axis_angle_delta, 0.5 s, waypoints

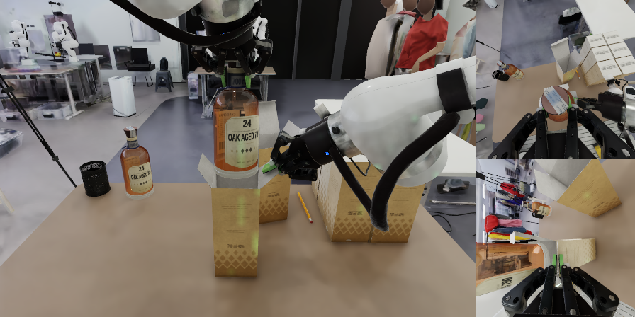R 435 -56 267, 33 72 -61, 2 -65 -76, 3. L 439 19 461, 63 -6 -77, -8 -100 1, 34. Camera -159 -14 580, 90 4 -43, 5 -100 0

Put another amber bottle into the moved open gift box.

right position: 0.0 0.0 0.0; gripper: 0.0
left position: 0.3 -0.2 -1.2; rotation: -0.03 -0.69 -0.72 0.7; gripper: 0.0
